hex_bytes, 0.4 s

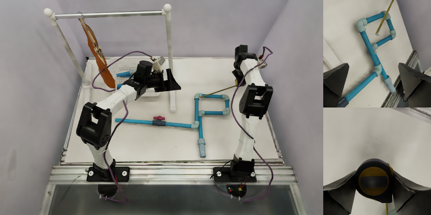R 474 883 683, 56 80 20, 35 -1 -94, 54. L 57 765 549, 81 43 40, 57 -71 -41, 84. Camera 967, 0 87 49, 100 0 0

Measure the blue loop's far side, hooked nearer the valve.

7EF9579195C0804AC9A8380080080080080080004F
